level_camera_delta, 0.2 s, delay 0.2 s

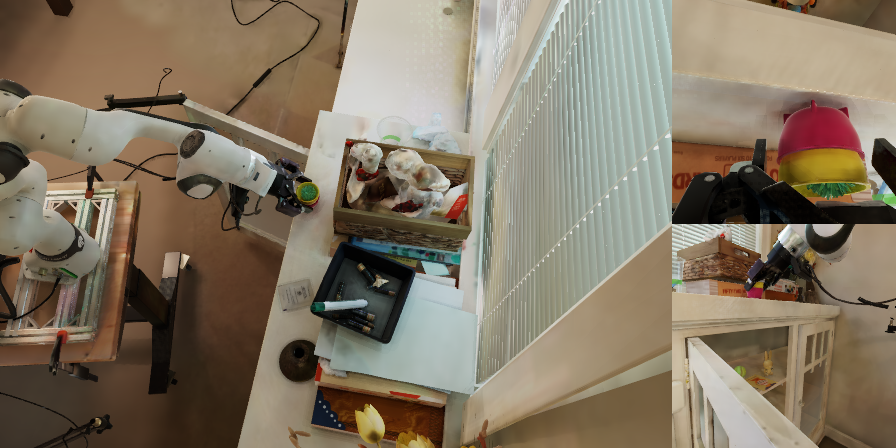R -62 1120 649, 70 72 4, -6 0 100, 79. Camera 1150, 0 89 45, 100 -1 0

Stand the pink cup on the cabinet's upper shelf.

R496503498500501499501
